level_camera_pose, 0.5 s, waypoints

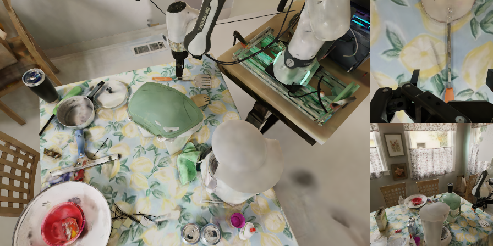R -11 903 738, 4 100 -4, -9 -4 -99, 88. Camera 962, 1 89 46, 100 -1 0
R497726434504600496491496401088

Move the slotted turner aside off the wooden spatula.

R497725435500600500492500400088
